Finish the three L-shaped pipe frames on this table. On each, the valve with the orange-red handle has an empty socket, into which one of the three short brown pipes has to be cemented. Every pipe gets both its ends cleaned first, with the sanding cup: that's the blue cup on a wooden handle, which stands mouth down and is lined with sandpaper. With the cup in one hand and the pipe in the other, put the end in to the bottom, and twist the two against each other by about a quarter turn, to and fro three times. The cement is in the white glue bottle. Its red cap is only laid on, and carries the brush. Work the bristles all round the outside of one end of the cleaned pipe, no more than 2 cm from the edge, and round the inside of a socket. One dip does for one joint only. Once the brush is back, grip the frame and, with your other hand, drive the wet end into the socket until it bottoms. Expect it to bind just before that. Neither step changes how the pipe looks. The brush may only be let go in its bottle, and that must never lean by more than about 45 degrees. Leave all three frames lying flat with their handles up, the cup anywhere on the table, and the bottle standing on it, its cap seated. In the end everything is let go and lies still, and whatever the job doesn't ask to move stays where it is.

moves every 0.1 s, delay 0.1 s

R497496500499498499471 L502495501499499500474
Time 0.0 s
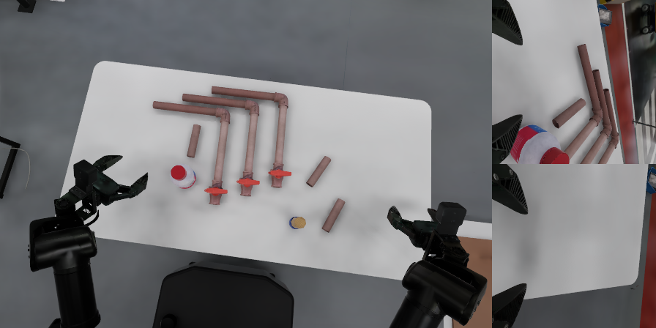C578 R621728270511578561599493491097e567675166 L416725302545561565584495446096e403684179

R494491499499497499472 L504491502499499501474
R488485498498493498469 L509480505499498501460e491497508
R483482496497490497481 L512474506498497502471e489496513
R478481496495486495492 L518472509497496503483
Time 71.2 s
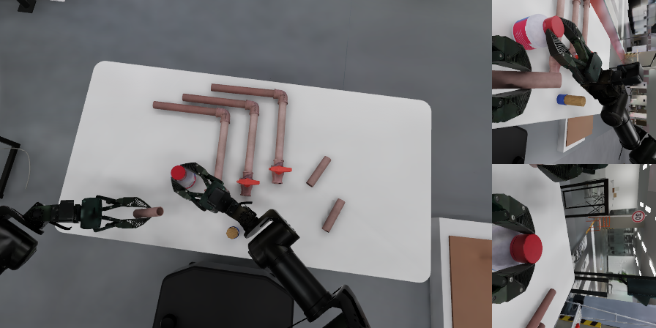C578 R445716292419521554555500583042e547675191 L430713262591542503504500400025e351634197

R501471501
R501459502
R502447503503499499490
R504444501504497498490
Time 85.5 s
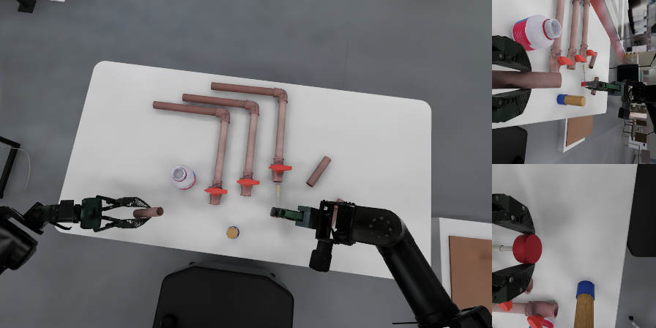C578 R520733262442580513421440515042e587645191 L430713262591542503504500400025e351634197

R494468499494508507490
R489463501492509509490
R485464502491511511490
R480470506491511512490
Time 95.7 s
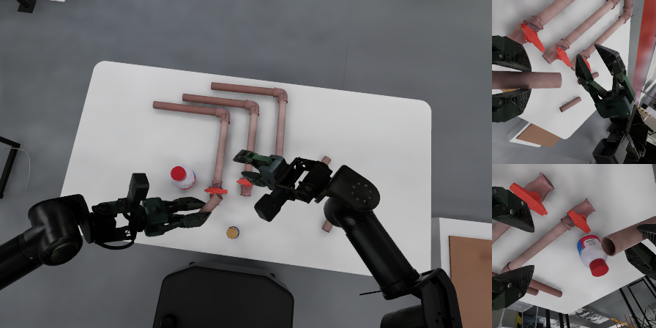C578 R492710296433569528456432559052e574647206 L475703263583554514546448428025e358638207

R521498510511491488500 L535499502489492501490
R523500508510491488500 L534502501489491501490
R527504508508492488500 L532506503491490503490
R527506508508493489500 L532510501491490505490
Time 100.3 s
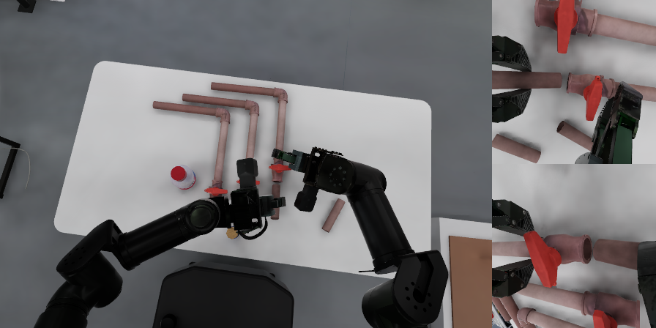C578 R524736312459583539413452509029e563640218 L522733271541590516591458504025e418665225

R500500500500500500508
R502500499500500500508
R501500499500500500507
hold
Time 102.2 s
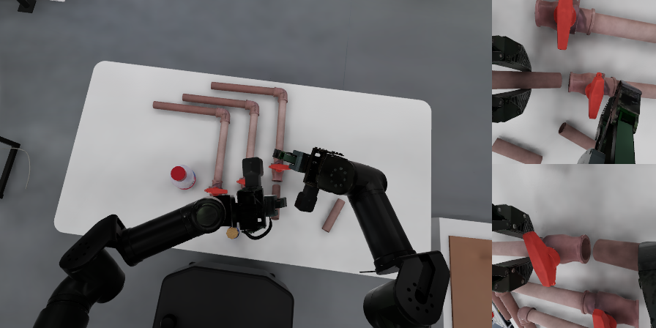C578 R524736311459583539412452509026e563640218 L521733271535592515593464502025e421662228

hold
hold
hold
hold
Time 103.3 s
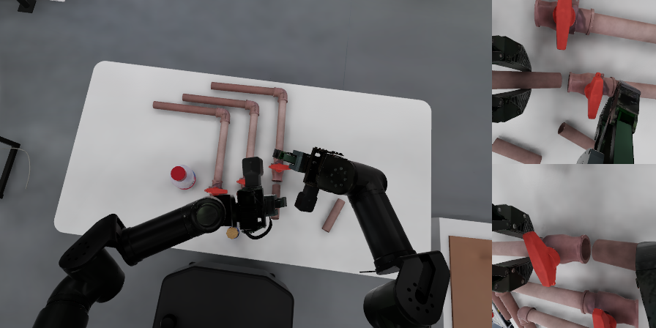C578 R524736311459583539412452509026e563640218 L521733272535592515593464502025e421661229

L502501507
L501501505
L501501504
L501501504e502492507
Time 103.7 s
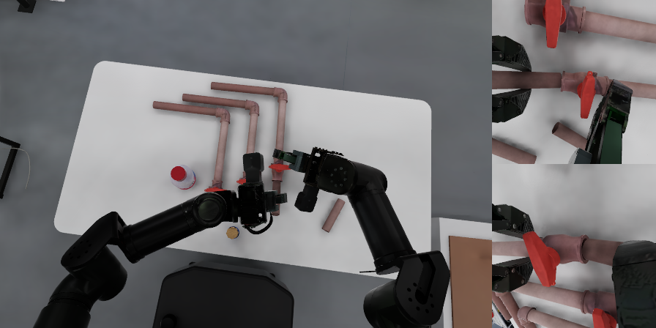C578 R524736311459583539412452509026e563640218 L522733274535592516593464502025e423660230

L501500504501500501490e500492507
L498499505
L498500504504500500490
L499500503506500499490
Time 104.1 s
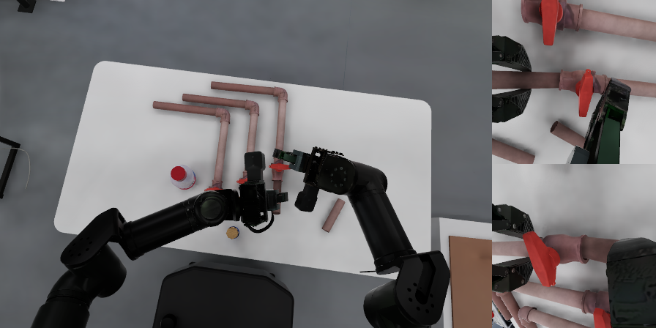C578 R524735312459582539413452509026e563640218 L522733276535592518594465501025e422659231

L500502501508500499490
R500502499 L501502500508500499490
R501502499 L501504500510500499490
R501502499 L501505501511500499490
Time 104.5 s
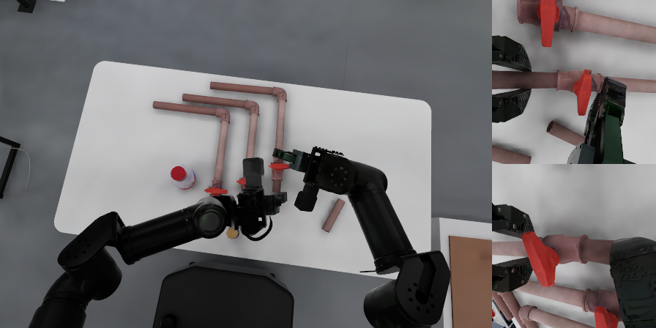C578 R524735312458582539413452509026e563640218 L522734277536589528593464497025e420660229

R501502499 L501506501511500499490
R501502499 L501507501511500499490
R501502499 L501505500507500499490
L500503500503500499490
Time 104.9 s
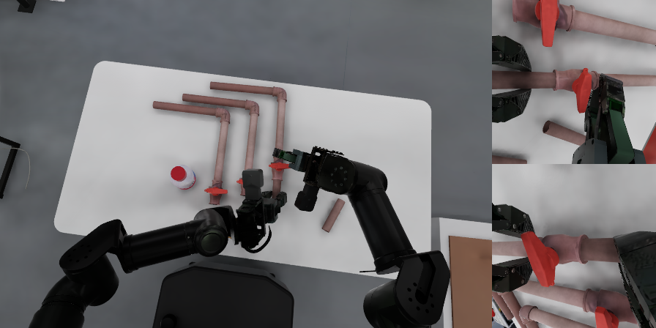C578 R524735312459582539413452508026e563640218 L522735278537584541593463492025e418664227

L500502503502500500490
L500502502e500497503
hold
hold
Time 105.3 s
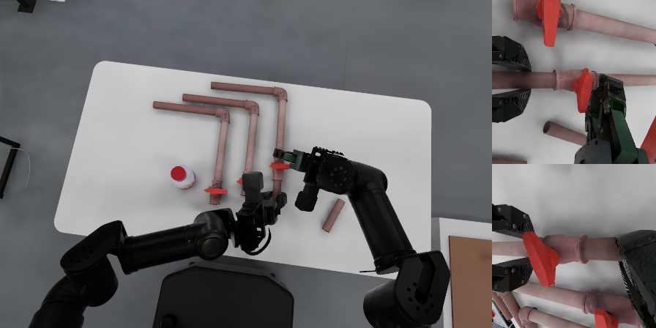C578 R524735312459582539412452509026e563640218 L523736278537582543592463491025e418664226

hold
L499499502
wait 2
R499501497 L499499507
R498503494498499500490 L499498512501499500490
R497504492497499500490 L498496514502498500490
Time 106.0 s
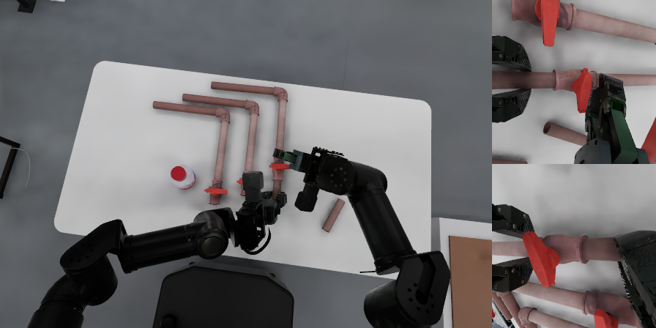C578 R524736312459582539412453509026e563640218 L523737278537583542592463490025e418663227

R495505489497498500490 L496494516503497500490
R494507487497497501490 L495494517503497500490
R494508486497497501490 L496493517503497500490
R494508486496497500490 L496492518503496499490
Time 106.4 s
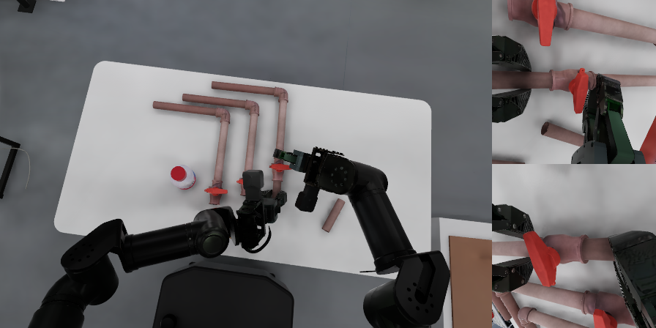C578 R524736311459582539413452509026e563640218 L523737279537583543593463491025e418663227

R494508485496497500490 L495492518503496499490
R495506488497498500490 L496493515503497500490
R496505491 L497494512502498500490
R496504492498499500490 L497495511
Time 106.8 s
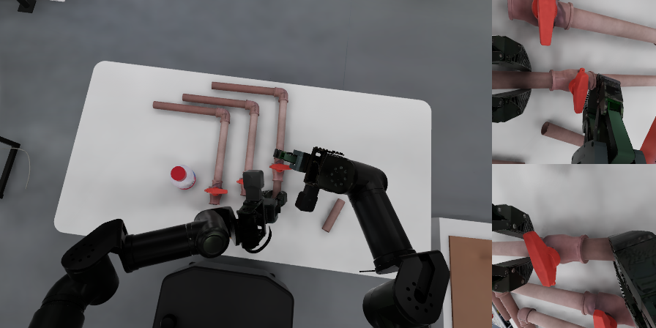C578 R524736311459583538412453509026e563640218 L523737279537583543593463491025e418663227

R497502495e502501498 L498495509
R497501497500499501490 L499496507501499500490
R498500498 L499497505
R498501497 L499497505
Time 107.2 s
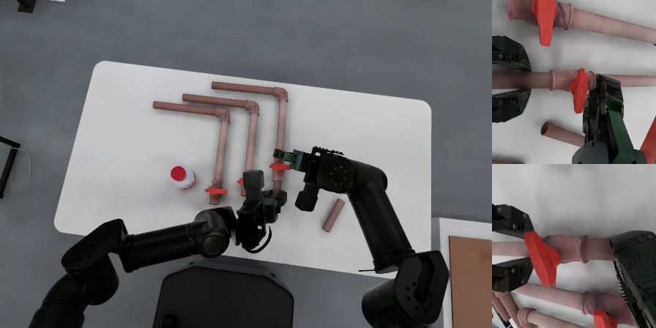C578 R524736311459583538412453509026e563640218 L523737279537583543593464491025e418663227

R498501498 L499496506
R498501498 L499496506
R498500498 L499496506
R499500498 L499496506
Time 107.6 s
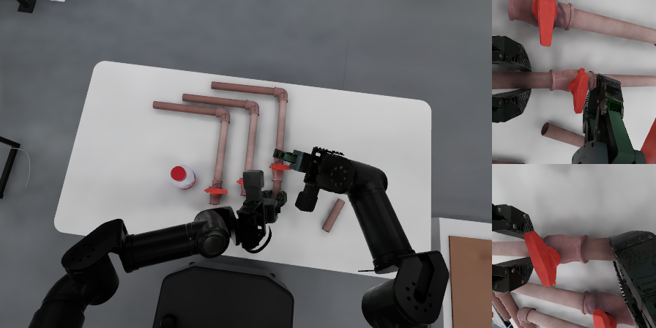C578 R524736311459583538413452509026e563640218 L523737279536583543593464491025e418663227

R499500498 L499496506
R499500498 L499496506
R499500498 L499496506
R499500499 L500497503
R500499499 L500498500500500500490
R500499499500500500514 L500499500500500500515
R500499500500500500514 L500498501500500500515
R499499500500500500512 L500498502500500500513
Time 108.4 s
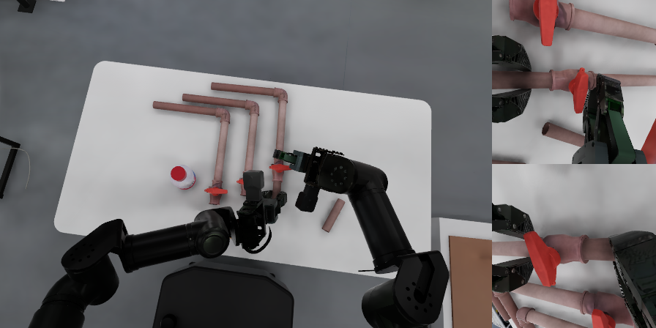C578 R524736311459583537412452509029e563640218 L523737279537583543593464491029e418663227

R501497503501501500506 L500500500500500500506
R502497503 L500501498
R501498503 L500502498
R500499502 L500502498
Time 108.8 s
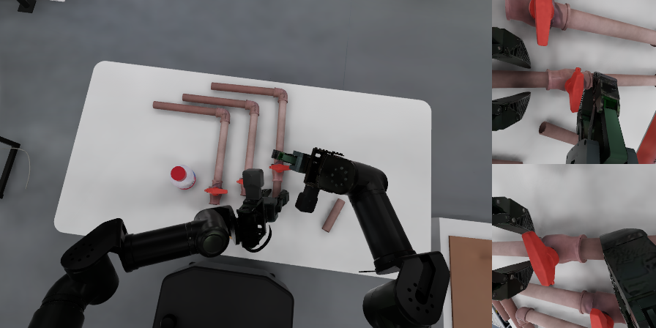C578 R524736310459583538413452509038e563640218 L523736280537582543593463491038e418663227

R500499502 L500501498
R504491498 L498496496500502501500
R507484494 L495491493500503501500
R512475491 L494485493501506502500
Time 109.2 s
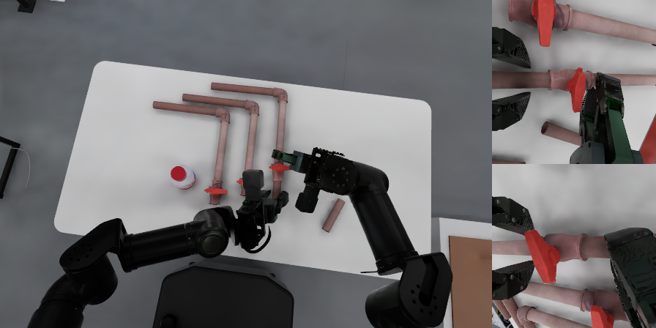C578 R525733310459583538413452509038e567639216 L522735278537583542593464489038e417662228

R514469489 L493482493502508502500
R511473492 L495484496502507502500
R509478495 L494483494501510503500
R507480494 L493479491502515504500
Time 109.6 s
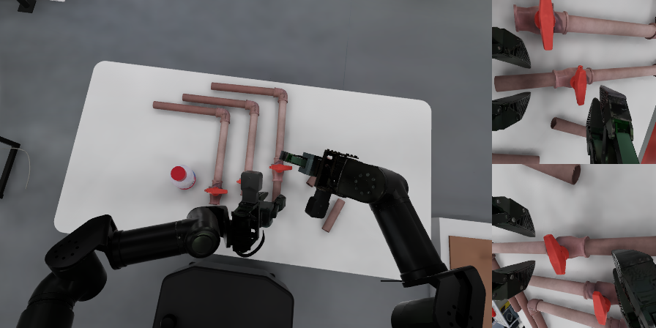C578 R529724306459583538413452509038e575637211 L519730275538584539592467479038e412659230

R505486497494512506500 L492477495504518505500
R502493500488524511500 L493480494504519505500
R500502499481536517500 L493483495503519505500
R501503498478544521500 L493485495503519505500
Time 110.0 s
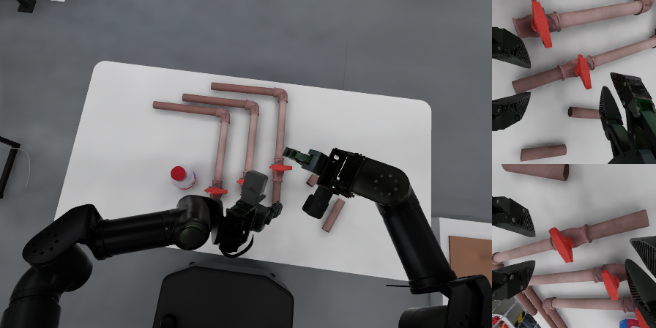C578 R530719306459583538424446536038e578638207 L516723271542585532586475455038e408651235

R499504495477546522500 L493488495504518505506
R497503494476546522500 L492491495504518505506e499484508
R496502495476545523500 L492493494503519505507
R495500496477545523500e489525489 L493492496503518505505
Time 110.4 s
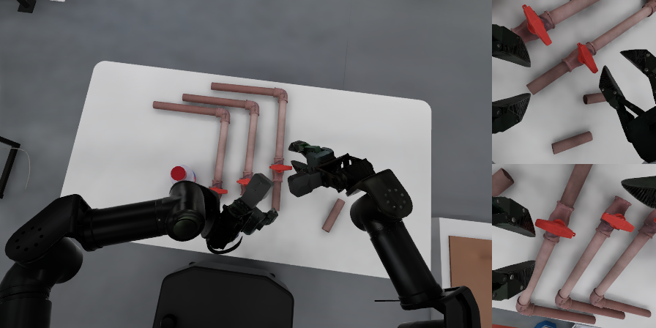C578 R532720306460583538486453587038e579647200 L513720267543587523572483432043e407644240

R495500497477545522500e482525496 L492493497504518506505
R491498498478546523500 L492494495504519506500
R493497500482538519500 L493494495504519505505
R493497500485531516500 L493494495504518505500
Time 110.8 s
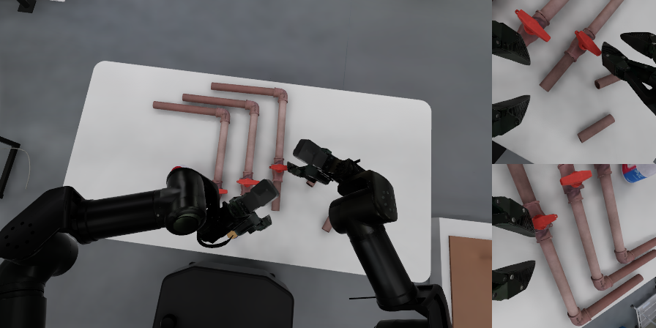C578 R532721305460583538555489583038e573655199 L510718265542590516552491415048e408636243

R497498500492519509500 L493494493503519505505
R499498500498509503500 L493493493503519505500
R504498498500509500500 L492493494504519506505e506487504
R506498496501512500500 L493494492504519506500e507488504
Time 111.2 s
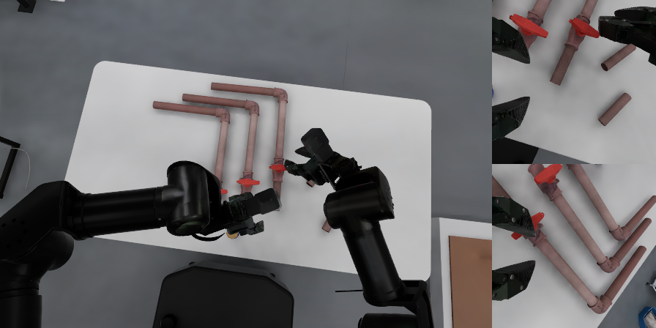C578 R532720305462583540575502566038e568659200 L506716262538592508528497404053e410629245

R508498495501515501500 L495493492503519505505
R509500494500518501500 L494493493503519505500
R509501494501519501505 L492494493504519505505
R507503494501519501505 L492495493504519505500
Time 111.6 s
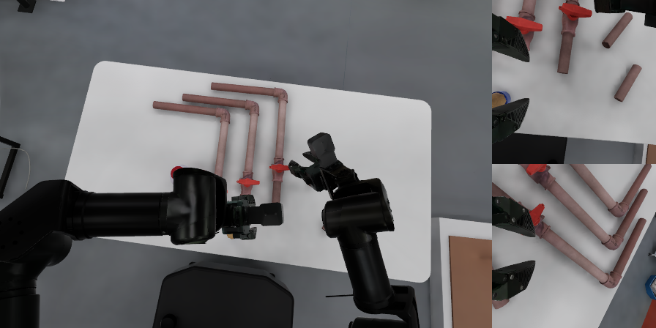C578 R537719303473583549588501547039e564665196 L503714258532595502501502400058e412623247

R508507494501519501507 L492495493504519506500
R506507495501519501505 L492494493504520506500
R507509494500519501506 L492495492503520505500
R506508495501519501500 L491497493503519505500e503485501
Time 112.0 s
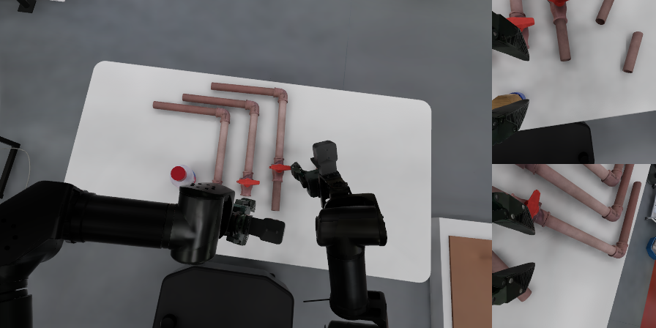C578 R542722301489582556598500520045e552673192 L500712255525597498473505404060e414615248

R507508495501519501505 L490499493504519506500e504487500
R506510494500519502500 L492500491504519506500
R507509494501519501500 L492501491503519506500
R507508494501520501500 L491501492503519506500
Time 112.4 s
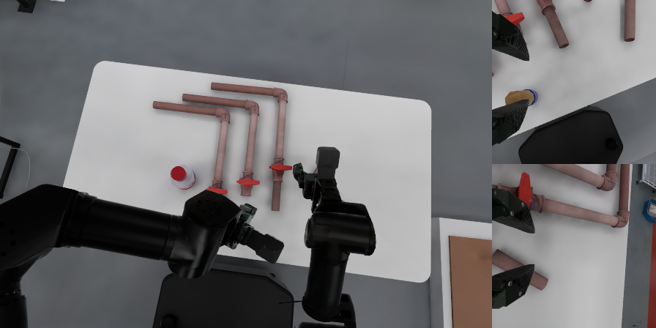C578 R546725300505581558600499492050e537678190 L497712251517598496448506415060e416609248

R511507493501520501500 L490501493503519505500
R513507493500520501500 L490501492503519505500e503491499
R511508493500517501500 L490502493503518506500e503495500
R509507494500514501500 L493502492502515504500
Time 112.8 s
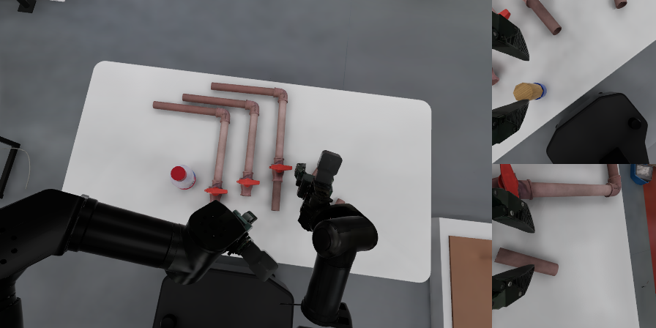C578 R551727298521581555594500465050e535679187 L493713248509600497427504432060e418603248

R507505495500512500500 L494501494502512503500
R503504497500506500500 L496500498502507502500
R502503498500505500500 L497500498502507502500
R505503497500508500500e503501498 L496500497501508503500e500502500
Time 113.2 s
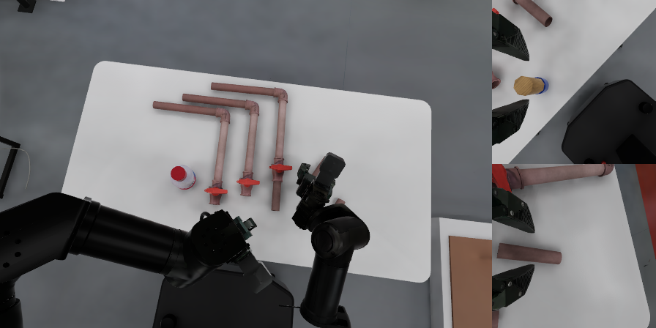C578 R554728296529580552587500452050e535680185 L491714246505600498417503444060e419602248

R504503496500509500500e504501498 L496500495501509503500e499504500
R504503496500507500500 L498501494501507502500
R503503498500505500500 L498501495501506502500
R501502499 L498500498500504501500
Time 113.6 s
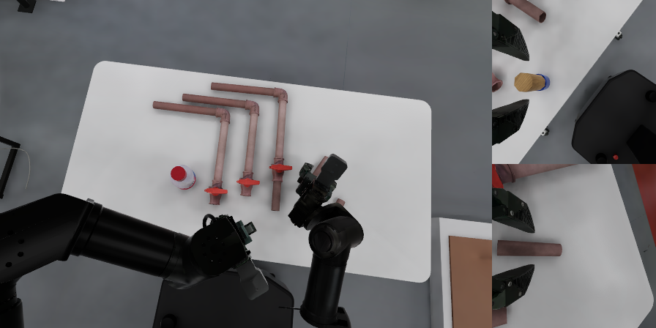C578 R556729295535580549582500442050e536680184 L490714245501600500412501453060e420602248

Re506500500 Le497502500
Re507499500
hold
hold
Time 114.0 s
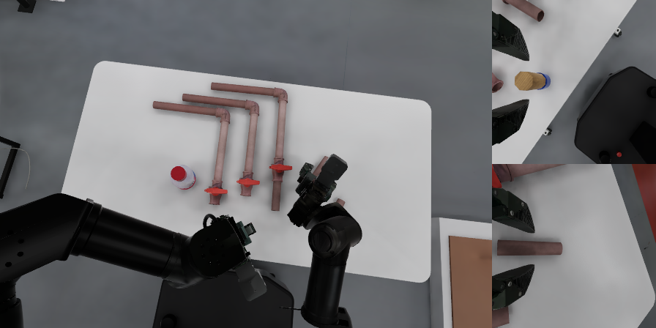C578 R556729295535580548581500441050e537680184 L489714245500600500411500455060e419602248

hold
hold
hold
hold
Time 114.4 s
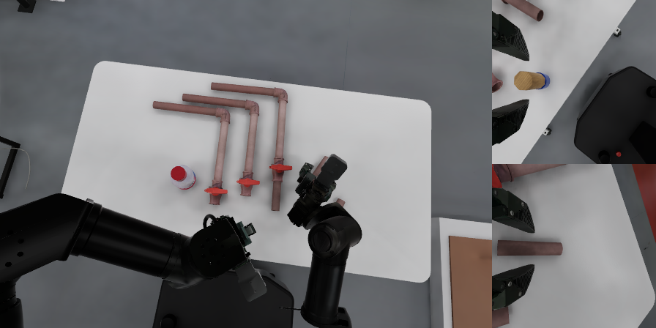C578 R556729295535580548581500441050e537680184 L489714245500600500411500455060e419602248

hold
hold
R502507502498500501500 L499506502
R503513505496501503500 L497511504
R504514507496501503500 L495517506500501500500
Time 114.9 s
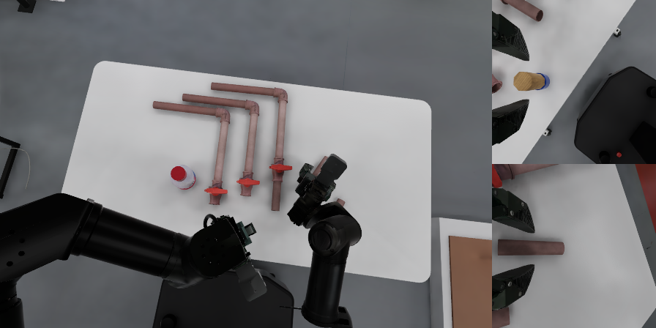C578 R557732295535582546581500441050e538680185 L489715245500600500411500455060e419603248

R503512507497500503500e518493510 L495519507500502500500
R503511505e521494506 L495517507e493518501
R507507503 L496512505e492517501
R501504502 L498510501
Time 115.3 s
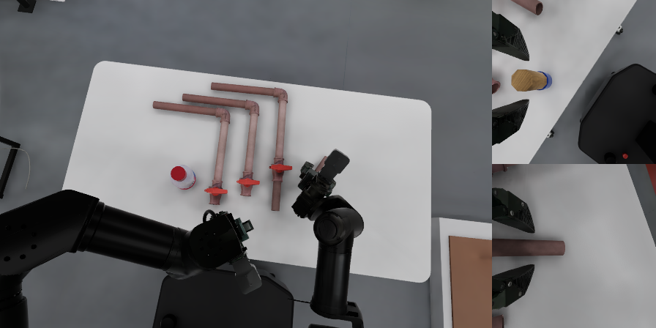C578 R558737297532584543580500440050e542677189 L488721247500600500409500457060e418608248

R499502502 L499508502500501500500
R501502501e516496501 L499508502
R501503501e519495501 L499509502e496512500
R504502500 L500507502e495513500
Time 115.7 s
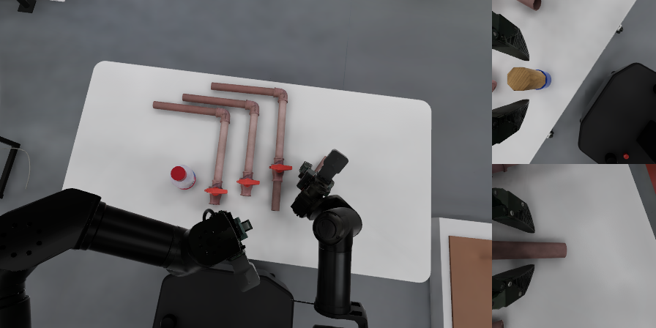C578 R557738297531585543580501440050e545677189 L487724248500600500409500458060e417611248

L499506500
R500499502 L500506501
R500498502500500500460e509496503 L500505502500499500460
R500499501500500500460e509496502 L500503502500500500460
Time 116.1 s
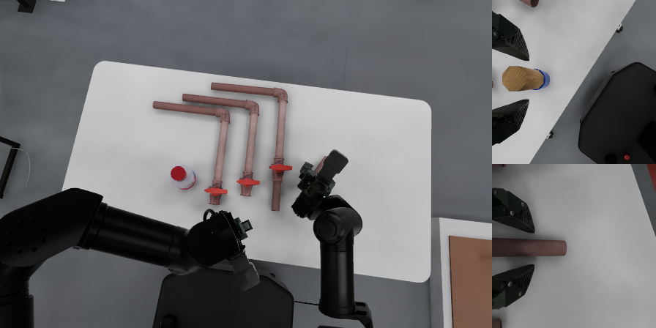C578 R558739297532584543580500440047e548676189 L487726248500600500409500458057e417614248

R502499500499500499460 L500501501500500500460
R500501500499500500475 L500500501500500500466
R499500500500500501475 L499501501500500500469
R499500500500500501475 L500501501501500500469
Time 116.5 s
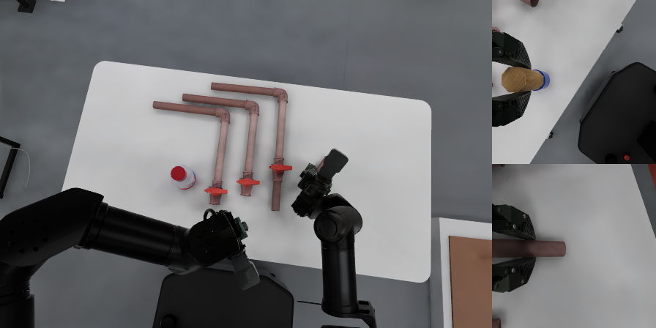C578 R558739297532585543580500440025e549675189 L487727248500600500409500458032e417615248

L499500501500500500469
hold
hold
hold
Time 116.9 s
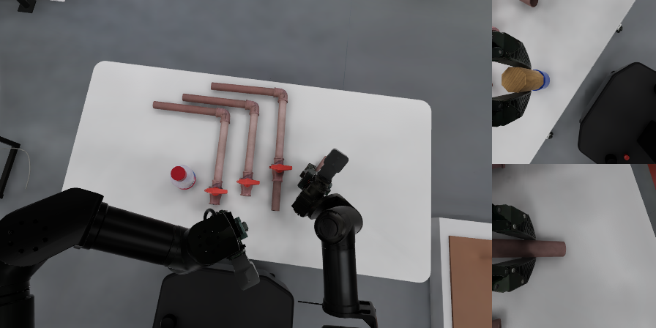C578 R558739297532585543580500441025e550675189 L487727248500600499409500458032e416614248

hold
R498494500501500502490 L500495503501498498490
R496488501502500503490 L500489504502497496490
R492475502504500507490 L500477507503495493490
R487466502506500510490e510500493 L502469510504493490490
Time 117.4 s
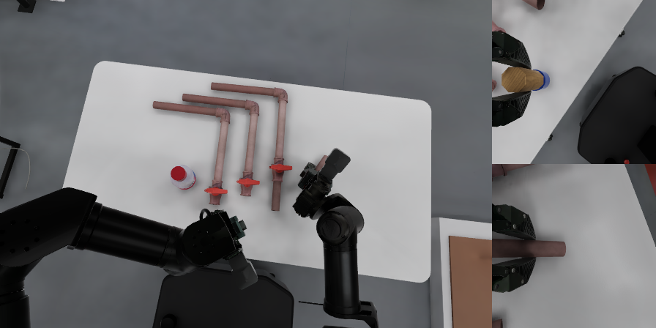C578 R556735298528585544580504441025e550675188 L487724249504600502411504455032e413614248

R483460505508500512490e511500492 L502468513506491487490
R480461504508499513490 L502470512507490486490
R475468505509499515490 L500479511506490486490e463510490
R472476506509499515490 L501486511506490485490e464517489
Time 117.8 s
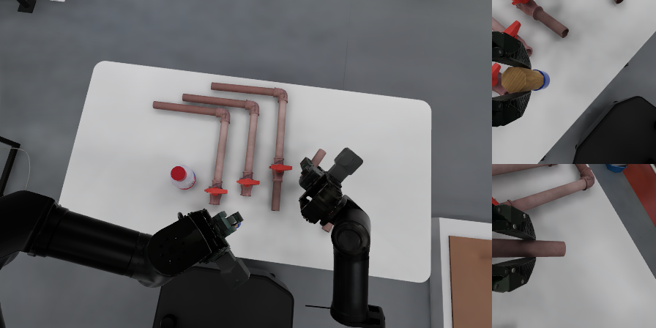C578 R547718300510583555578528444025e553676185 L487712256523596514422527444032e399612246

R482489502505500509490 L499495503503494491490
R481491503505500509490e507501493 L500496503503495491490
R473488505507499513490e507501491 L502493510506492487490
R467488504508498514490 L498495511506489486490
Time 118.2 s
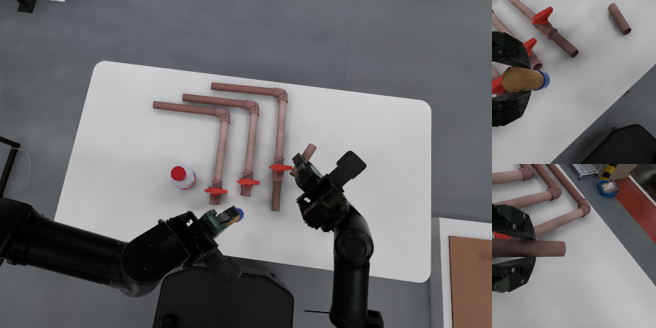C578 R538714302498579561573543447025e552677183 L487710259534591523432541439032e390617242

R467488505508499515490 L499495508505489485490
R466487505508499515490 L499494509505490485490
R467486505508499515490e500503490 L498494510506490485490
R466486505508499516490e503502490 L499494510506489485490
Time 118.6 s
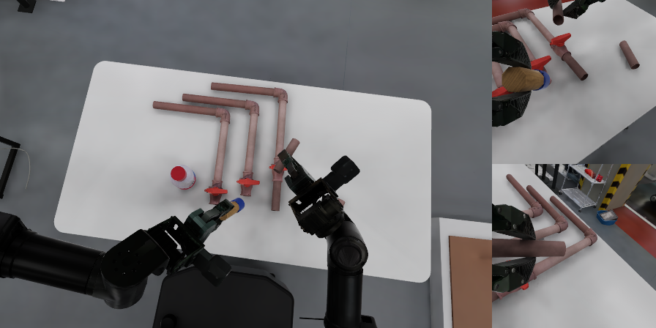C578 R525708305481569570562564455025e550679179 L486708265548579537452559435032e381625236

R468488504508499514490 L498496509505489486490
R467488504508499515490 L498496509505490486490
R465487504508499515490 L498496510506489485490
R466487505507499515490e499502495 L498495510506489485490e489527478
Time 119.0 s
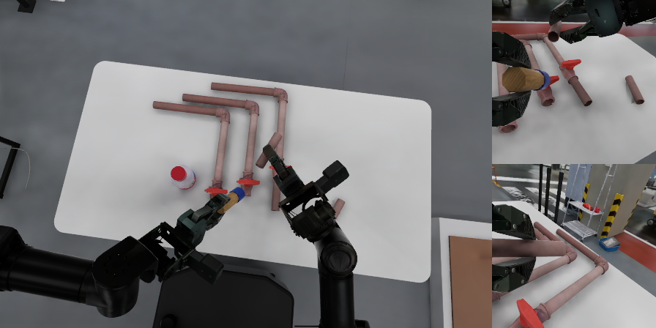C578 R511702307466554577547581465025e548681175 L485705270556564553476573436032e374634229

R466488505507499515490e503500496 L497496509505490486490
R467490504508498514490 L494494510506489486490
R466488504508498515490 L492492509506489485490
R470491504506499514490 L490490505505489485490
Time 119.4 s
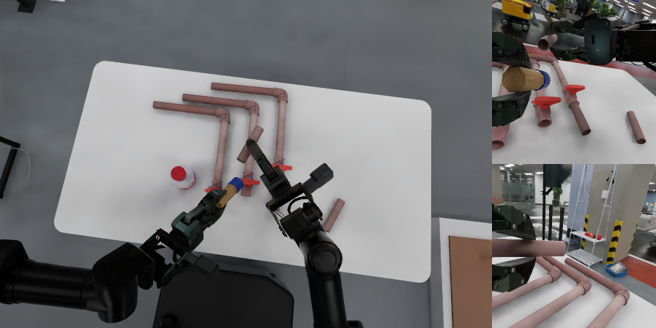C578 R498696310455535582529593476025e547682174 L484702275559545567502582443032e370643220

R474491504505499512490e500500502 L486488504505489486490
R481494502504500508490e509498503 L486486502505489486490
R487497501503499504490 L485486502506489486490
R493498500 L490492501503494491490
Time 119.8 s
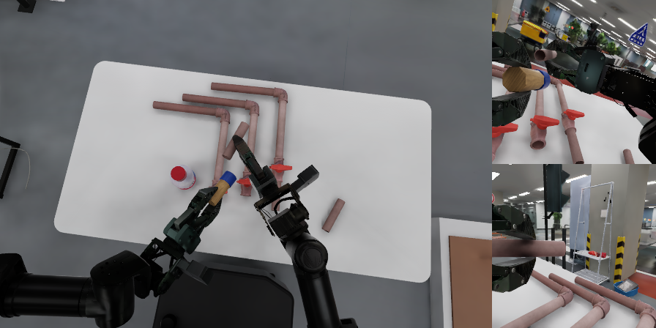C578 R489693311450522584514597482025e546682174 L479695276555526580528583453032e367648213

R498498500 L492495504502495493490
R499498500e512496503 L493489509504493491490
R499498500e515495504 L495492506503494492490
R499498500 L498495506502496494490
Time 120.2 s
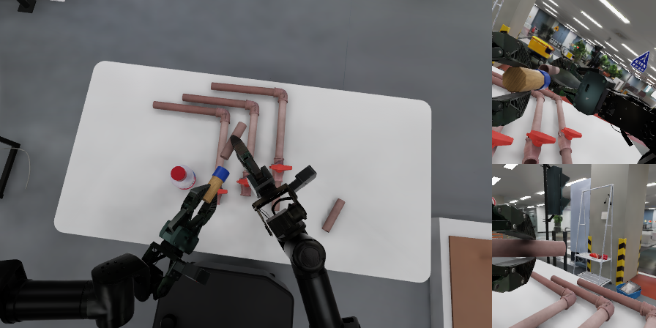C578 R488693311450521584513598483025e547681175 L476692278550516585542581460032e367651210

R499497500 L499495508502497495490
R501498501 L500495508502497496490
Re512496503 L500496507502497497490e503508496
Re513495503 L502497507501498497490e504507496
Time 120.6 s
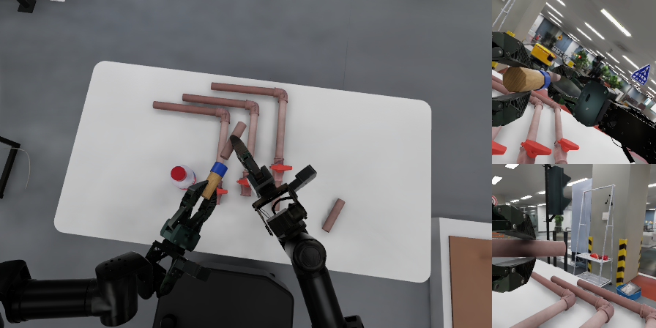C578 R488692311450521584513598483025e549680176 L475690281546510588549580465032e368653209

L502499507
L502498506500499498490
L502498504
L501498502
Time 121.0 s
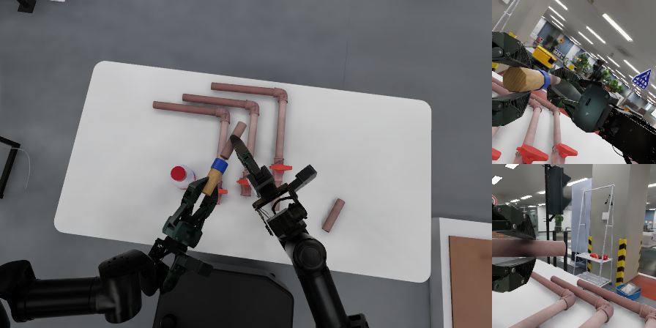C578 R488692311449521584513598483025e551680176 L476690283545509589551579466032e369655208

hold
hold
hold
hold
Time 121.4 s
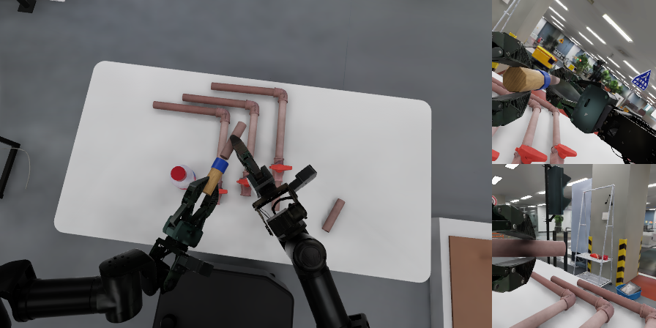C578 R488692311449521584513598483025e552680176 L476690283545509589552579466032e369655208

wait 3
L500500502500501500490
L500499504499502501490
L501499507
L504497509
L505499508
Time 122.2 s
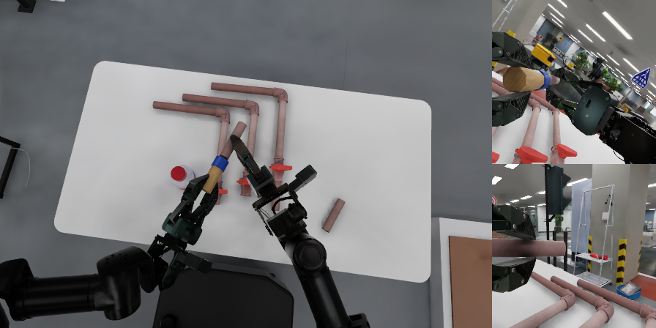C578 R488692311449521584513598483025e552679176 L476690285546510588551578464032e369654209

L505499509
L505499509
L504499509
L503499505
